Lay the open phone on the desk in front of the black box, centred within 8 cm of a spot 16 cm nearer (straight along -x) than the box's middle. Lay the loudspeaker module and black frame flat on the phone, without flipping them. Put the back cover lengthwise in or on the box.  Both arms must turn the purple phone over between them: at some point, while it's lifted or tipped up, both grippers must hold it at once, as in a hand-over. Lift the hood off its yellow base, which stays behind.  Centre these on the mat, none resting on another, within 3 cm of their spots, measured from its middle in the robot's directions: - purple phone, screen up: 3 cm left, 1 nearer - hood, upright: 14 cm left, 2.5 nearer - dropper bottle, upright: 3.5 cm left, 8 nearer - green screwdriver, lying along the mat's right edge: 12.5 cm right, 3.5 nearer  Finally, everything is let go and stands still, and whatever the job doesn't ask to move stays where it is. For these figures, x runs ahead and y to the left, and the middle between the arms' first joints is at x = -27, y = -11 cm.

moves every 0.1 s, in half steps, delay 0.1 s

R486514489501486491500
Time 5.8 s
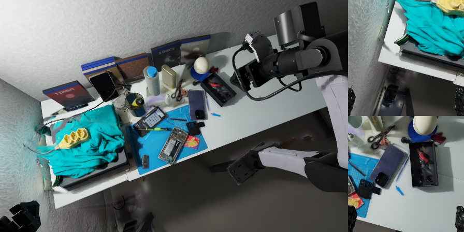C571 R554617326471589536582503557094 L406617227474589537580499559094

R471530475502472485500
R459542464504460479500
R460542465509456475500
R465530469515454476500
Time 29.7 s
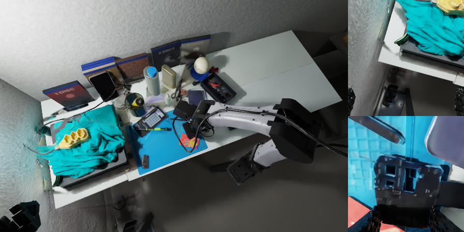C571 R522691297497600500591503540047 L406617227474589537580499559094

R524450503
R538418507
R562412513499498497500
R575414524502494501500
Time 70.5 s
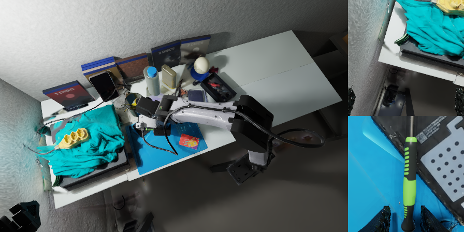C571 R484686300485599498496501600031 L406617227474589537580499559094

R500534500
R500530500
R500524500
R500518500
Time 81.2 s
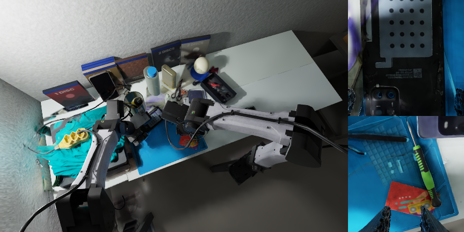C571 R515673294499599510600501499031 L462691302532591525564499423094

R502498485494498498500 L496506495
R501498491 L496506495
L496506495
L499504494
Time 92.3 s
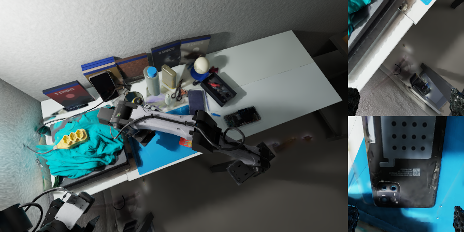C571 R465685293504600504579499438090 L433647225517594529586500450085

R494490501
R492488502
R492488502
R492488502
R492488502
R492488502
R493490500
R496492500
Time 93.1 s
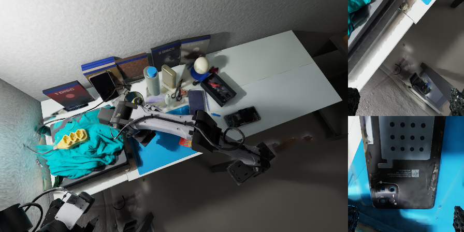C571 R464684293503600504579500438090 L433647225517594529586500450085

R497494501
R497494501
R496508502
R494518501
R493526503
R496530502
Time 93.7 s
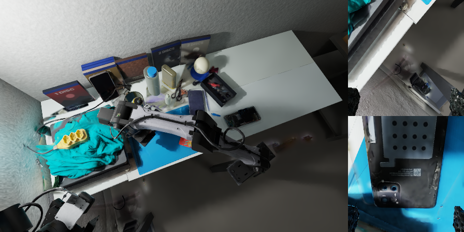C571 R464685293503600504579501438090 L433647225517594529586500450085

R496532502
R495530504
R493526503
R496530502
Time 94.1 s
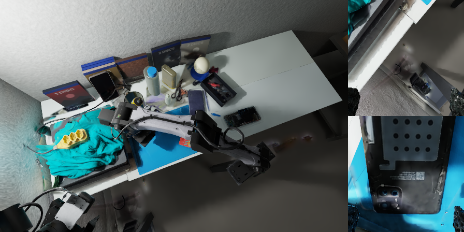C571 R463687293502600505579502438090 L433647225517594529586500450085

R501536503
R502536501
R502530501
R499522502
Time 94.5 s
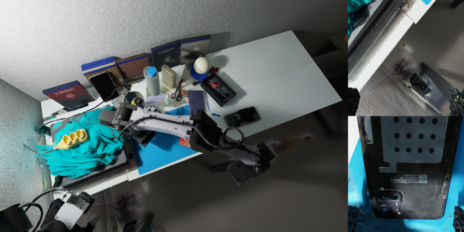C571 R463689293502600505579502438090 L433647225517594529586500450085

R502522501
R502522501
R503522502
R503518502
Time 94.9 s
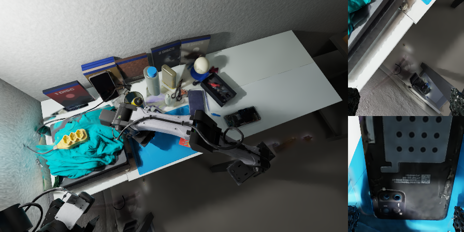C571 R463690293502600505579501438090 L433647225517594529586500450085

R502514501
R502508501
R502508501
R502508501
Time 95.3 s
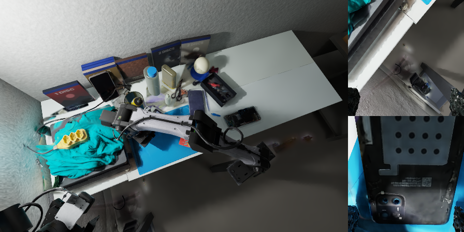C571 R463691293502600505579501438090 L433647225517594529586500450085

R502504501
R502504501
R502504501
R502504501
R502504501
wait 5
R501504498
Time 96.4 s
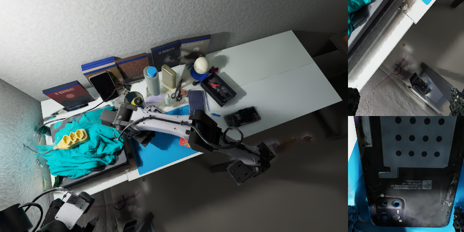C571 R463691294502600505579501438090 L433647225517594529586500450085

R499504497
R499504497
R499502497
R499504497
R499502497499500497476
R499502497499500497476
R501502498499500497488
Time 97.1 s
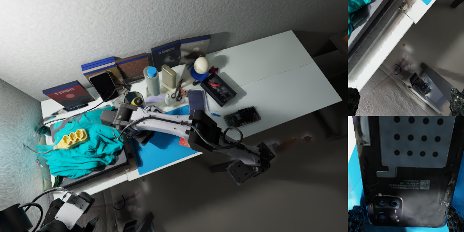C571 R462691294502600504579501438074 L433647225517594529586500450085

R504502498501500498494
R506502499501500498494
R506502499501500498494
R504502500501502498504
R506502499
R506502502
R506502502
R506502502
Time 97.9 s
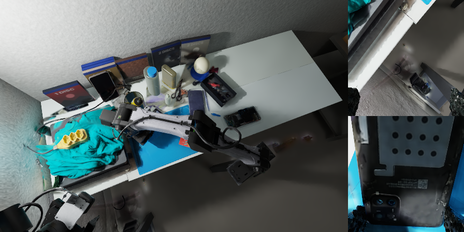C571 R462691294502600504579501438074 L433647225517594529586500450085

R504502500
R504502500
R504502500
R508492498499500497506
R512482496
R519460488
R527440484
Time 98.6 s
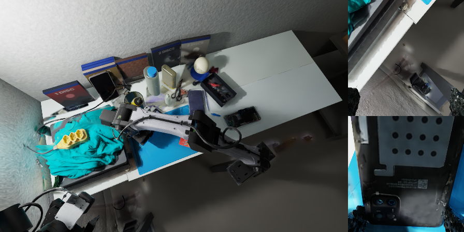C571 R462691294502600504579501438074 L433647225517594529586500450085

R544422471499496497500
R556404460501492498500
R564398448501482503500
R559394448502474511500
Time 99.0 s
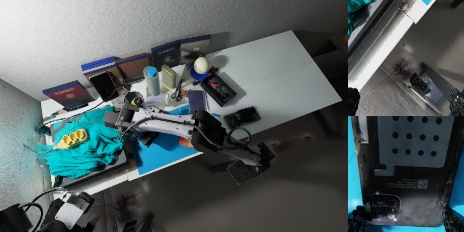C571 R472687289509600503580494440074 L433647225517594529586500450085

R535412463502478515500
R529426488503474518500
R535440505503472521500
R550446510501470517500
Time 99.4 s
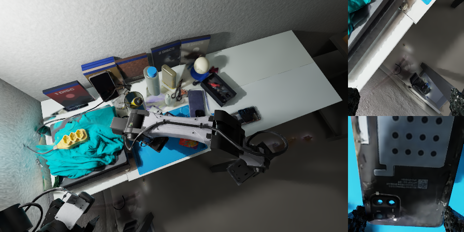C571 R485681283512599503587491452074 L433647225517594529586500450085

R549440524502468520500
R542438543504466524500
R548446552502464523500
R528452539503472521500
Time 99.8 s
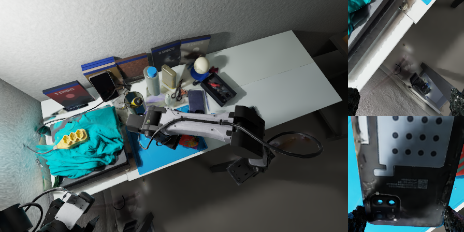C571 R498678288510599502593492464074 L433647225517594529586500450085

R526454540504470519500
R531458541504466519500
R550458548503464518500
R533456542504472519500
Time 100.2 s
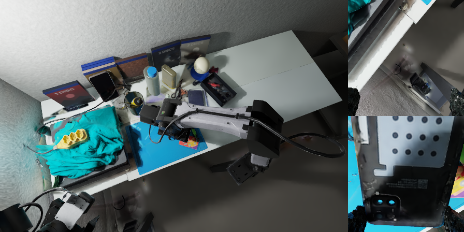C571 R507677294509600501597492476074 L433647225517594529586500450085

R530454543506470520500
R534458543507466519500
R550460548505462518500
R533460545505470518500
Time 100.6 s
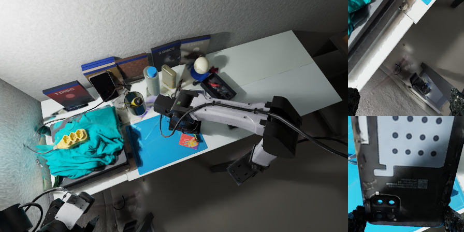C571 R517675300507600501599493488074 L433647225517594529586500450085

R532462544505468518500
R536464544506464516500
R552466549506462516500
R533464542508470517500
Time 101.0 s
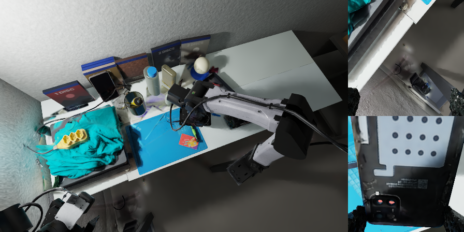C571 R525674305507600500600493499074 L433647225517594529586500450085

R532464544508466517500
R535466546508464517500
R551468554508462517500
R533468545508470517500
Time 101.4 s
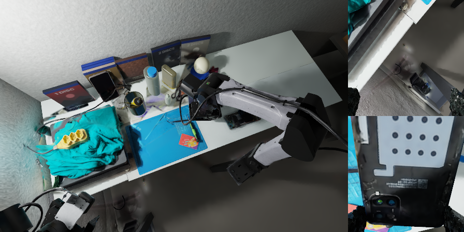C571 R536673312505600499599495512074 L433647225517594529586500450085

R530466543511466516500
R534468547509462515500
R550468555509460515500
R534468547511468516500
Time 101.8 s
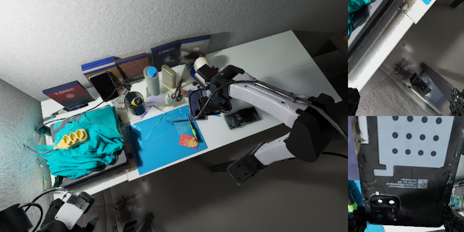C571 R545673319505600499597496524074 L433647225517594529586500450085

R533470542511464516500
R535470546511462516500
R549470557511460516500
R533470549512468515500
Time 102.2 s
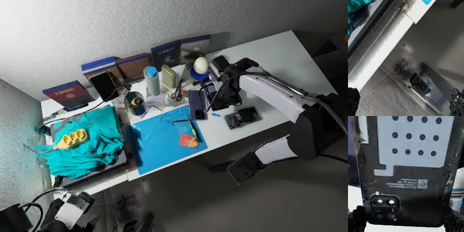C571 R554672324503600497594498535074 L433647225517594529586500450085

R525480551514464516500
R520490555515462514500
R524496563515464514500
R515498555513472513500
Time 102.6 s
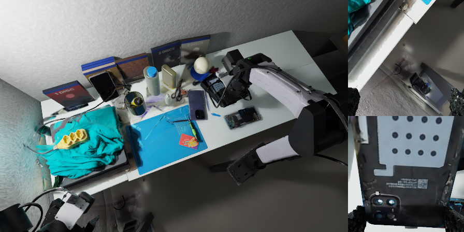C571 R561673329502600498588499547074 L433647225517594529586500450085

R499508547512478510500
R488510542514484511500
R485510538514488511500
R487508532511494512500
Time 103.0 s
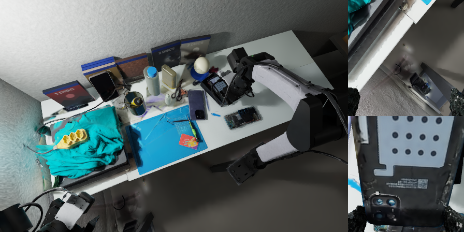C571 R563677332502600498584499554074 L433647225517594529586500450085

R486506529511496512500
R485504528511496512500
R484506525510498511500
R484506525510498511500
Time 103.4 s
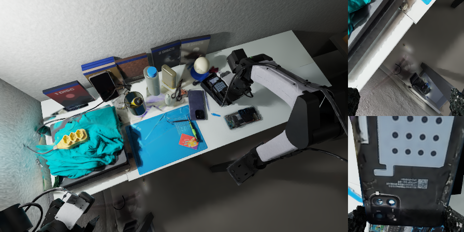C571 R564679333502600499583499555074 L433647225517594529586500450085

R482506524510498511500
R482506524510498511500
R482506524510498511500
R482504522510498511500
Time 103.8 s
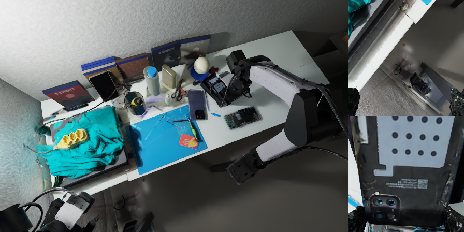C571 R563681334501600500583499555074 L433647225517594529586500450085

R483500520510498511500
R484496518508498510500
R485494516508498510500
R483494515508498510500
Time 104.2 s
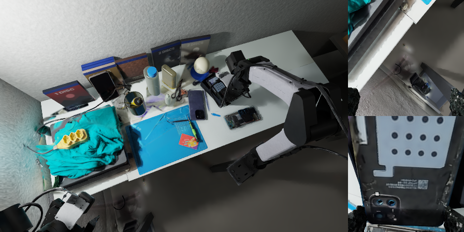C571 R563682334501600500583499555074 L433647225517594529586500450085

R485494516508498510500
R484494514506498509500
R488494511505498508500
R492494509504500505500
R497494505
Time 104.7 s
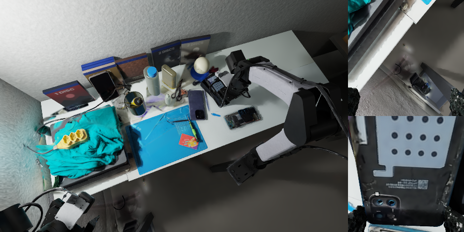C571 R561682336497600502583501556074 L433647225517594529586500450085

R500494504
R501494503
R501494503
R501494503
R501494503
R502494504
R501494506
R501494506
R501494506
R500494504
R500494504
R500496504
R500496504
R501496503
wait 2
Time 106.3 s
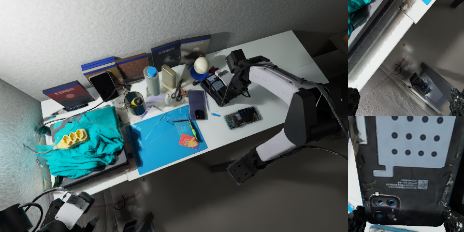C571 R561681336497600503583501556074 L433647225517594529586500450085

hold
R500498500500500500514
R500498500500500500511
R500498500500500500506
hold
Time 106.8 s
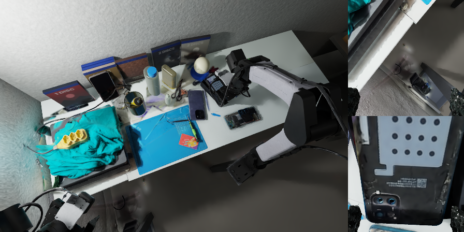C571 R561681337497600503583501556085 L433647225517594529586500450085

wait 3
R498478496
R495458497
R470450484497514501500
R447456469494528498500
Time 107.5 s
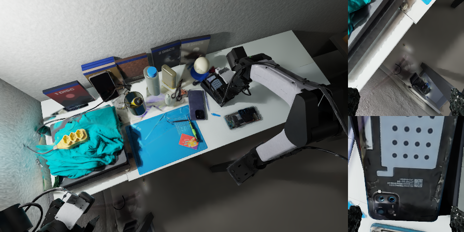C571 R559675339495600507585500553085 L433647225517594529586500450085

R443476455488530497500
R438496449485538498500
R437508450486546496500
R441512455487544494500
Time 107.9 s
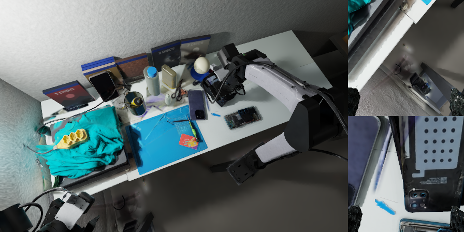C571 R547671333494600506591503541085 L433647225517594529586500450085

R434518458487546494500
R441524463486546491500
R445534463485544490500
R464534468486534489500
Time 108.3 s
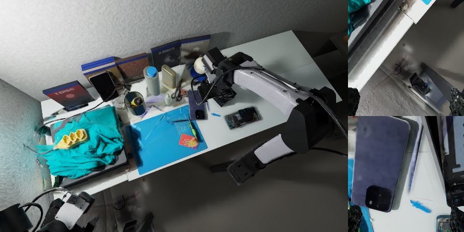C571 R537671330493600505596505526085 L433647225517594529586500450085

R475532472486532489500
R480528476488528490500
R480528476489524488500
R483530475489518488500
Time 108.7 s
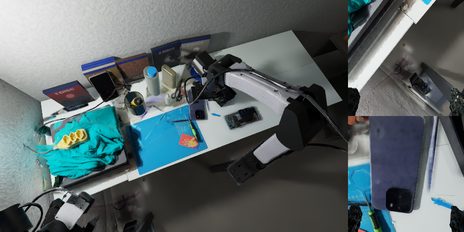C571 R531672327493600504599506513085 L433647225517594529586500450085

R486530477489516488500
R491530477489514488500
R492528479489514488500
R492528479489512488500
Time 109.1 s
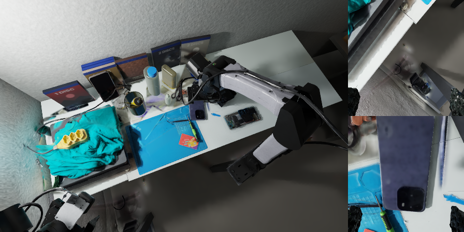C571 R528672326493600504600506507085 L433647225517594529586500450085

R492530479489510488500
R498530480489508488500
R503528481490504486500
R506528483490504486500
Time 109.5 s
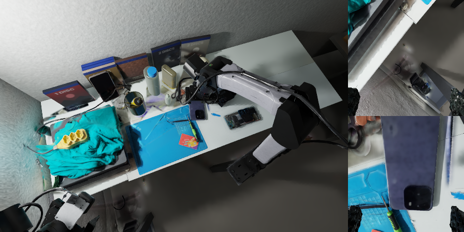C571 R526672326494600504600506503085 L433647225517594529586500450085

R506526483490502486500
R509528482490500486500
R509528482490500486500
R510524485492500490500
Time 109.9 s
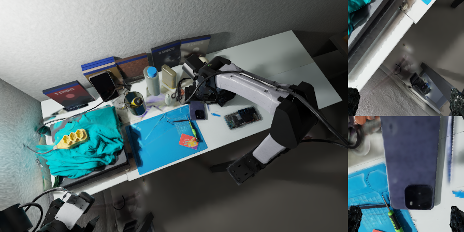C571 R526674324496600501600504503085 L433647225517594529586500450085

R508514491495500492500
R508506495
R507506497
R506504499
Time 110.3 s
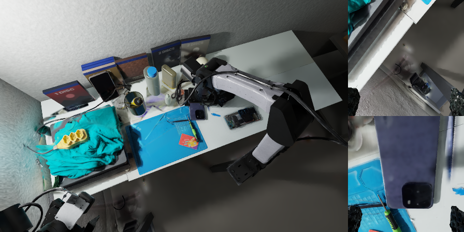C571 R526675324498600499600502503085 L433647225517594529586500450085

R504504500
R503502499
hold
hold
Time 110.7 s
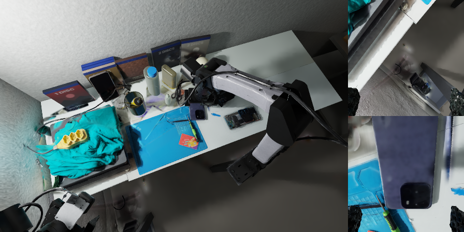C571 R527675324499600500600501503085 L433647225517594529586500450085

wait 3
R501526498500498500505
R501548498500496500505
R500550500
R493548507504496505500
R485538516507494507500
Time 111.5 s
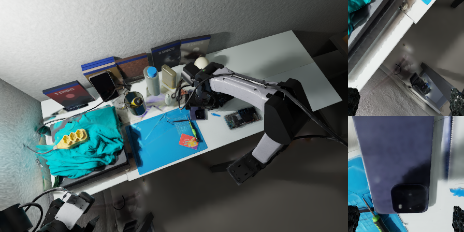C571 R529682322502600496600498503089 L433647225517594529586500450085

R483536515509494508500
R483534515507494507500
R486526515507494507500
R486522515507494507500
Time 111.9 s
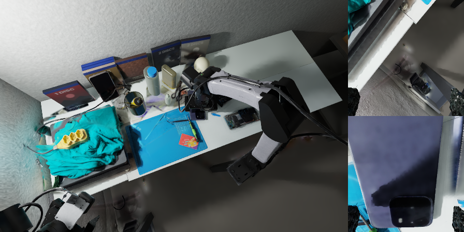C571 R528687322502600497600498503089 L433647225517594529586500450085

R487520513507494507500
R488520511506494506500
R490522512506494506500
R490524512506494506500
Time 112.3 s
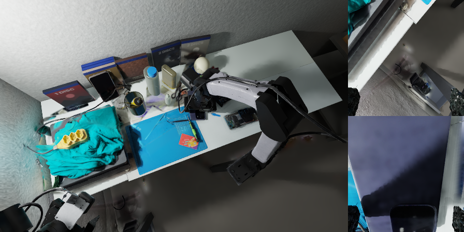C571 R528689322502600497600499503089 L433647225517594529586500450085

R491520511506494506500
R489514510506494506500
R488508511506496506500
R488508511506496506500
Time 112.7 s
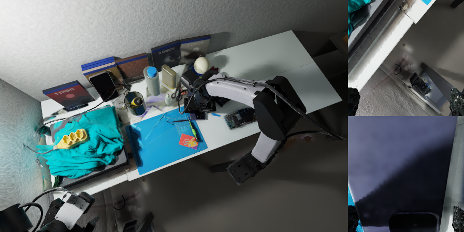C571 R528690322502600497600498503089 L433647225517594529586500450085

R488508511506496506500
R488508511506496506500
R488508511506496506500
R488508511506496506500
R488508511506496506500
R488506511506496506460
R488504511506496506460
R491504511504496505460
R492504509504496505460
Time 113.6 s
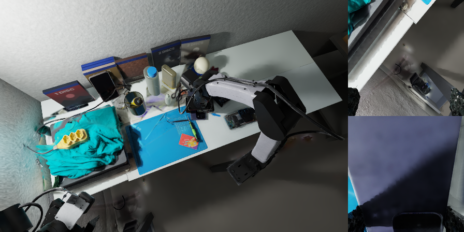C571 R528690322501600497600499503074 L433647225517594529586500450085

R492504509504496505460
R492504509504496505490
R492504509504496505490
R493504507504496505490
R493504507504496505490
R493504507504496505490
R493504507504496505490
R493504507504496505490
R493504507504496505490
R493504507504496505490
R493504507504496505490
R493504507504496505490
R493490507504496505490 L509496513502494489509
R491474506504496505490 L518492528507490478509
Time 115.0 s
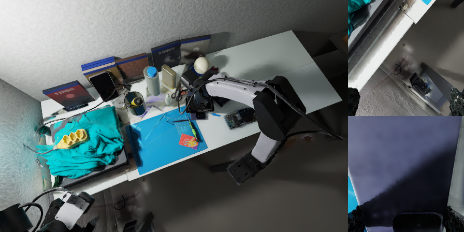C571 R528690322501600497600499504074 L433647225517594529587500450089

R487446506503496507490 L526488540511486471505
R482416505502496508490 L529484547512484465500
R482410505502496508490 L524482544513486473500
R478402498496488521490 L526480549514486471500
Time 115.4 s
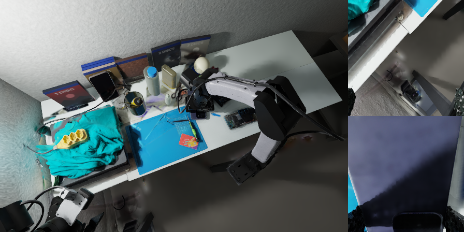C571 R527686323501600497600499505074 L437647229528590533589488457094

R479400484487480532490 L527476555516486467500
R475392472480476542490 L530476561516486463500
R467388470481474549490 L532474565516484460500
R462390462480474554490 L534472566516484460500
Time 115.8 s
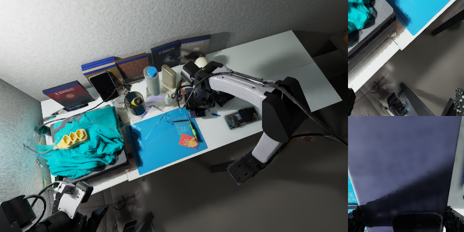C571 R525678321490599488598512515074 L441646235539584539589476462094

R457396452480472558490 L535470565517484459500
R452402446480472561490 L535472565515486457500
R448404441482472562490 L536476563513486456500
R446410435481472564490 L539480562512488455500
